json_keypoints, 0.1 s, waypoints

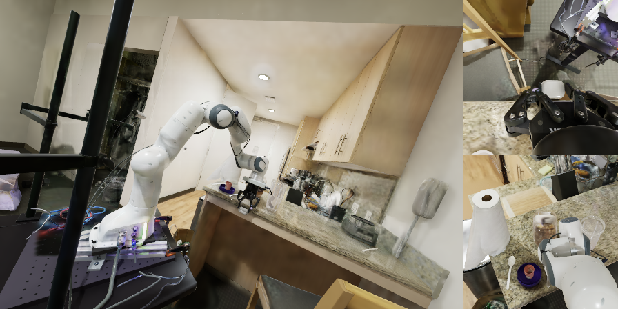R 506 -146 -17, -36 -19 -91, -46 89 0, 58. Camera -208 -668 344, 68 73 -8, 71 -63 30
{"arm": {"points": [549.6, -123.6, 92.4, 523.8, -180.6, -17.1, 487.9, -111.6, -16.9]}}

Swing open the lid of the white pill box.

{"arm": {"points": [555.6, -120.9, 92.2, 525.9, -171.7, -17.0, 496.9, -116.0, -16.9]}}
